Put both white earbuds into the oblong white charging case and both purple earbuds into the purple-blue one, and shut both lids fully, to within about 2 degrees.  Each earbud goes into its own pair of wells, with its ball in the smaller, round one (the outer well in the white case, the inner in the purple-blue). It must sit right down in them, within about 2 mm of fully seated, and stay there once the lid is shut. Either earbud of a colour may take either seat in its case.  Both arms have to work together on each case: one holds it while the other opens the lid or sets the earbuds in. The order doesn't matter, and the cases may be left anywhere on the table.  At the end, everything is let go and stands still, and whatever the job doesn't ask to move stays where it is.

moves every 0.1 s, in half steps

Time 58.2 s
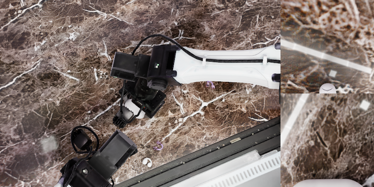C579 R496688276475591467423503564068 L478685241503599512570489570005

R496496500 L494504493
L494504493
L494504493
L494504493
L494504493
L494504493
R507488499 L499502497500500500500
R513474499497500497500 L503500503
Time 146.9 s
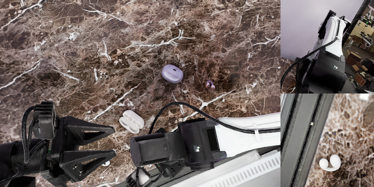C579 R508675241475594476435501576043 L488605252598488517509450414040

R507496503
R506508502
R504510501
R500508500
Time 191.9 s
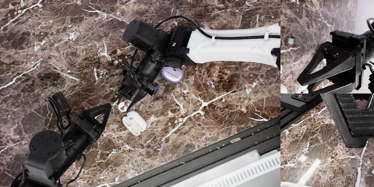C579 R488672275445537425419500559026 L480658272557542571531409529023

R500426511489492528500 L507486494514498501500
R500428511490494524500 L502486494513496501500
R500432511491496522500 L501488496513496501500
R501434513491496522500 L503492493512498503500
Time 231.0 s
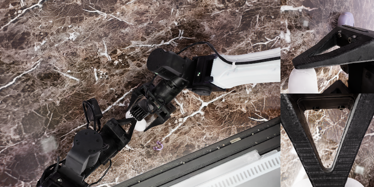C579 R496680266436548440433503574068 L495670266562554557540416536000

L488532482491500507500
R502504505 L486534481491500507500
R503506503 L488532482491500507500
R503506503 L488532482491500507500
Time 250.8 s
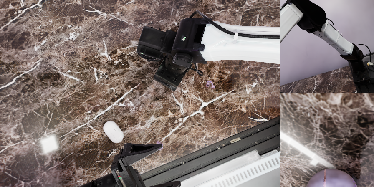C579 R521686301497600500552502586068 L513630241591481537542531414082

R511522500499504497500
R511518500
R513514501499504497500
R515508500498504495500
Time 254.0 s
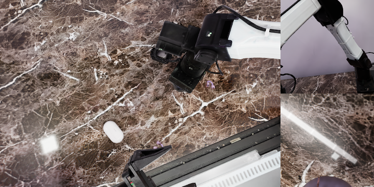C579 R528677291487597481556524580048 L518627240584479549553518417082

R471402439460506557500 L510492506
R468402440459506559500 L510488506
R466400439458504561500 L510488506
R469396438458504561500 L510488506
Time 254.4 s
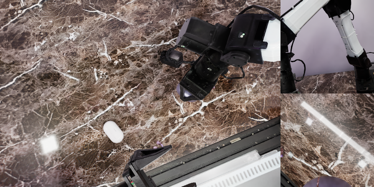C579 R530669282467588465552548571048 L519628240584479549553518417082

R468392440460504564500 L510486506
R465386441461504566500 L507486505
R465384443460504568500 L503486503
R461380446461504571500 L499492502
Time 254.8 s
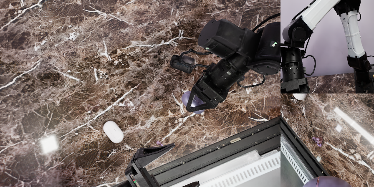C579 R531661274451574454545567559048 L520626241584478549553516417082

R461374448463504571500
R462372448463504571500
R464366449465504572500
R470364441465500572500
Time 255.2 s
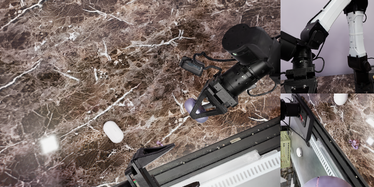C579 R530651267431549448530586541048 L520626241584478549553516417082

R476360436465500572500
R482358437464500574500
R486354438464500574500
R488358448470500570500
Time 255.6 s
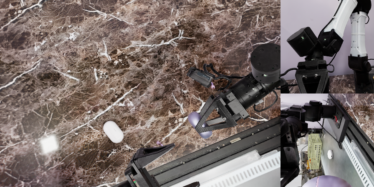C579 R530643258421524444513597523048 L520626241584477549553516417082

R488362459475500563500
R491370468481502559500
R495380474482504555500
R500388472482506555500
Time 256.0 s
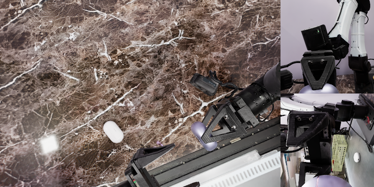C579 R529633253418503442496599511048 L520626241584477549553516417082

R500396472481508553500
R499404476481508548500
R500414485485508543500
R501418492486510540500
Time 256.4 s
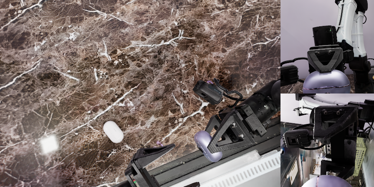C579 R530627248418488444485599502048 L520626241584477549553516416082

R502424494489510539500
R503430493490508535500
R502446494496504526500
R502458494499502519500
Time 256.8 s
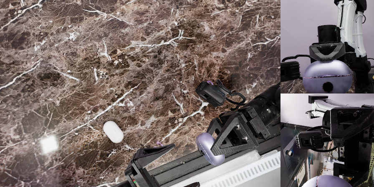C579 R530624247418481447479598498048 L520626241584477549553516416082

R502470494500500515500
R500474494501498513500
R500474494503498514500
R500472494503500514500
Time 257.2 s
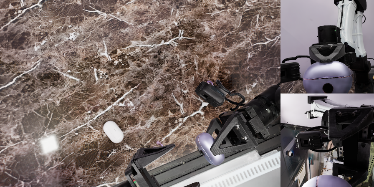C579 R530624247417481447480598498048 L520626241584477549553516416082

R502468494503500514500
R502468494502500516500
R502468494502500516500
R502466494502500516500
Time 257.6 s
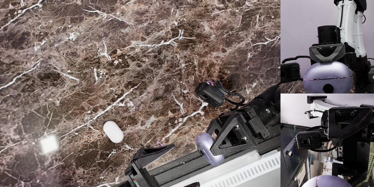C579 R530624247418481447479598497048 L520626241584477549553516416082

R502468494502500516500
R501472496503500514500
R498476499504502512500
R497482501503502508500
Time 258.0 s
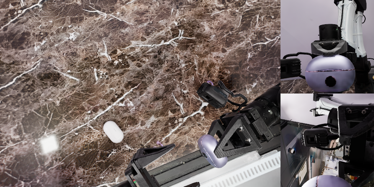C579 R530622246419478446475597498048 L520626241584477549553516416082

R495486502
R495490502
R497494501
hold
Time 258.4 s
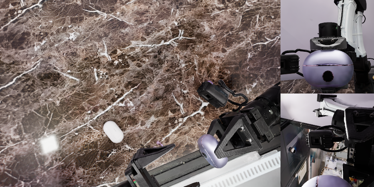C579 R530620246419476446473596499048 L520626241584477549553516416082

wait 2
L510504506500500506500
L522508511498500510500
L537502521498498510500
L544502524499498513500
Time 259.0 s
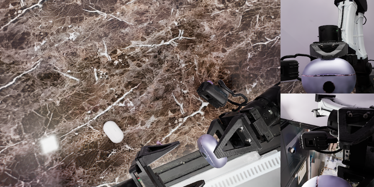C579 R530621246419477446473596499048 L523624243584478549553516417082

L543504528499498513500
L530508521498496510500
L524508516499498508500
L523510513499498508500
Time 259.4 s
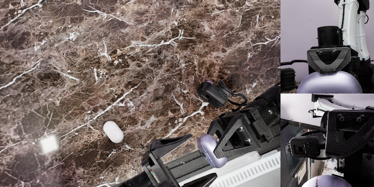C579 R530621246419477446474596499048 L528623246585480549553518417082

L520506514498498506500
L520502514
L516504513
L515506510499498504500
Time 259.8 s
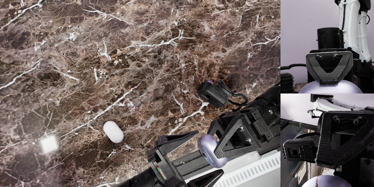C579 R530621246419477446473596499048 L530622247585480549553518417082

L513508510
L513508510
L510506508
L507506505
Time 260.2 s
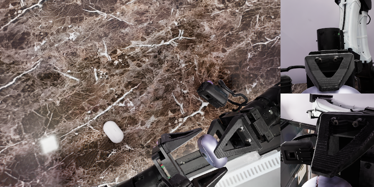C579 R530621246419477446473596499048 L532621248585480549553518417082

L503508503
L503510503
L503510503
L503510503
L503508503499498502495
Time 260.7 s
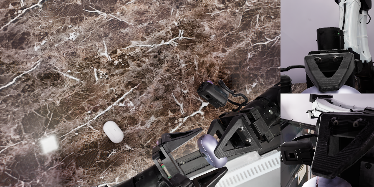C579 R530621246419477446473596499048 L532622248585480549552518417082

L503506503499498502495
L502502501500498500491
L500498500500500500491
L498496499501500498491
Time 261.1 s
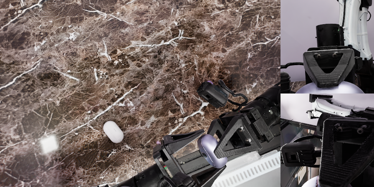C579 R530621246419477446473596499048 L532623249585482550553518417071

L500496500501500498491
L498496499501500498491
L498496499501500498491
L498496499501500498491
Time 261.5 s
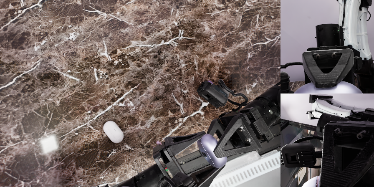C579 R530621247419477447473596499048 L532623248585482549552518417064

L498496499501500498495
L498496499501500498495
L498496499501500498495
L498496499501500498506
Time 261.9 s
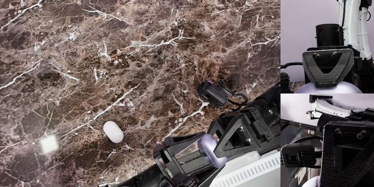C579 R530621247419477447473596499048 L532623248585482549552518417064

hold
hold
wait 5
R500500500499500502518 L500500500
R502498501499500502518
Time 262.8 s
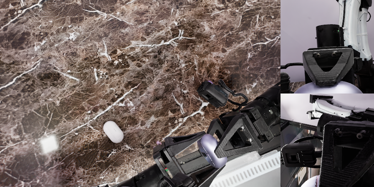C579 R530620247419476447473596499058 L532622248585480549553518417064

R504502501499500502514
R506508502 L502510501
R527516509501494496500 L504514501498500506500
R546524514502492494500 L503514503498500506500
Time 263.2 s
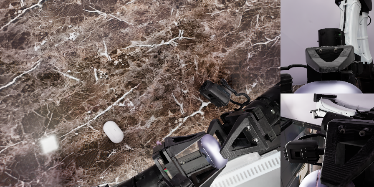C579 R531620247420475446471596499065 L532621248584479549553518417064

R549538533504496484495 L501514503498500506500
R542544545505502476495 L501514503498500506500
R519542551511510468491 L493524512496504509500
R499548551515514457491 L485530522496506511500
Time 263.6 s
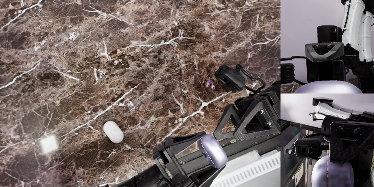C579 R538620255416480449475597503057 L532622249585480549553519417064

R488552547520516450491 L470542538495508513500
R478548549523516449491 L458550550494510515500
R481548538518512455492 L466548536493512512500
R483556536519512454494 L467550534490512513500
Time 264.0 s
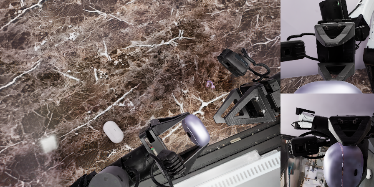C579 R536621262411498455491599513045 L525627258585485551553521418064

R487560538519514454500 L468550532488512513500
R488546540519514458500 L465546533489510511500
R490534546522516461500 L456552545489506511500
R491534548523518460500 L458554546488506513500
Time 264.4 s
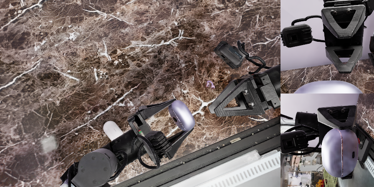C579 R533623267409515461507597521044 L519632266585491551552521417064

R492536546522516461500 L462548541489506511500
R483542547521512459500 L459544544489504511500
R476552549520508454500 L460540546492504510500
R473552545520506454500 L462534547493504508500
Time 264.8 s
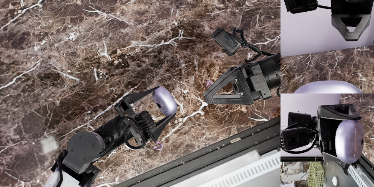C579 R529624273411532469522593530044 L512640275584499554553519417064

R471548545520502456500 L461530555494502509500
R470546542520498456500 L460524557497502507500
R468546543520496456500 L459520559497500507500
R462548547520494454500 L456524562497498507500
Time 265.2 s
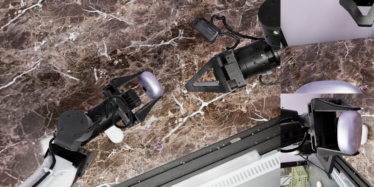C579 R522627280417548472537585537044 L504645285582504557556518419064

R462550547521494452500 L454526561496498509500
R470546542520494456500 L463522550499500508500
R471550546521494452500 L469518539499500508500
R475552546521494448500 L478512528500502506500
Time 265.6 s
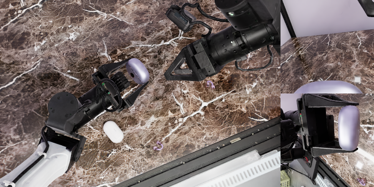C579 R514629286425561475547576545044 L498649293580507560558518421064

R483548538517494453500 L487506516500504504500
R489548532515494457500 L491500512
R502548522513494458500 L496496505
R497538523510494463500 L499494502
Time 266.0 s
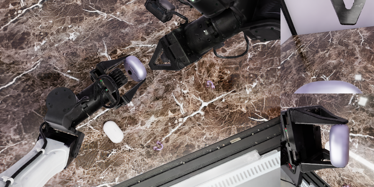C579 R507631293436575481558563552044 L497650295579509560558519421064

R498536521509494467500 L499494504
R511538511505496472500 L499492504
R512536507504496474500 L499492504
R511530504503496477500 L497494501
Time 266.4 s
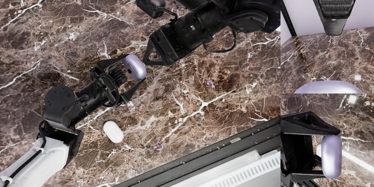C579 R505633296443580483562556554044 L496649295580509559557519420064

R503524508504496480500
R505526504503496482500
R506524500501496486500
R505520498502496490500
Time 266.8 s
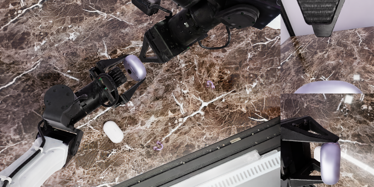C579 R503633297445582484563554555044 L496649295581509558556519419064

R501516496500496494500
R501516496500496494500
R501516496500496494500
R501516496500496494500
R501516496500496494500
R503514497500496494500
R504512495500498494500
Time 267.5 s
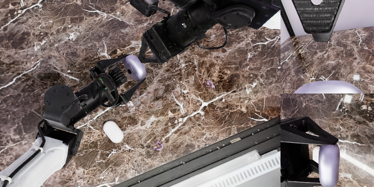C579 R503634297446582483563553556044 L496649295581509558556519419064

R506508496
R506502496
R504500495
R501500496
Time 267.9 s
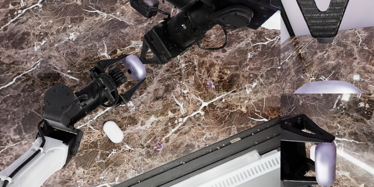C579 R504635297447583483564552557044 L496649295581509558556519419064

hold
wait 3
R491506501502502501500
R481512503503504503500
R477524499504506500500
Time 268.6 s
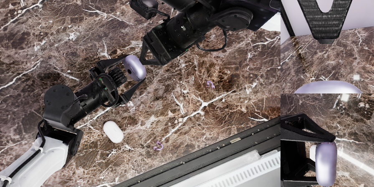C579 R503635297447583484564551557044 L496649295581509558556519419064

R472534495503506497500
R474544494502508494500
R476542495500506496500
R478532500499506497500
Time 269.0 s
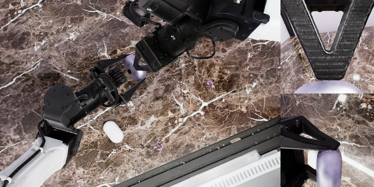C579 R500640295449585486565549558044 L496649295581509558556519419064

R482526501
R485528500
R487520501
R487518499
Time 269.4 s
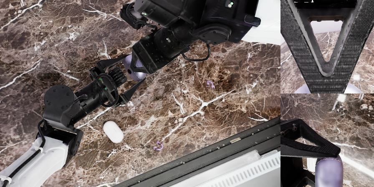C579 R498642295449585486566549557044 L496649295581509558556519419064

R487520499
R492522499
R496524499
R498522499
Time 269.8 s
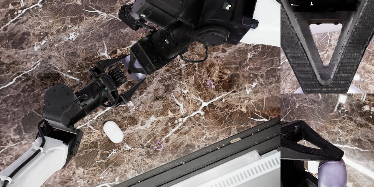C579 R497642294449585486566549557044 L496649295581509558556519419064

R500520500
R499514502
R499514502
R500514500497502497495
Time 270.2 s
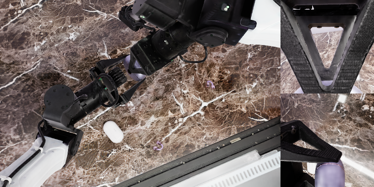C579 R497643294449585486566549557043 L496649295581509558556519419064

R500512500497502497495
R499508502498502499491
R500506500498502499491
R500504500498500499491
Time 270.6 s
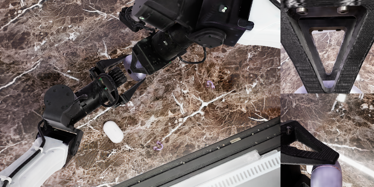C579 R497645294449585486567549556032 L496649295581509558556519419064

R500502500500500500491
R500500500500500500491
R500500500500500500491
R502500501500500500491
